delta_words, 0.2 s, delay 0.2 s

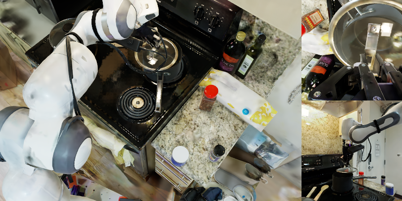R 9 800 640, 41 91 6, -74 29 61, 18. Camera 1003, -1 89 45, 100 1 0

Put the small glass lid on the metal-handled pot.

R right 21 down 6 away 31 tipaway 1 ccw 1 tipleft 1 close 18
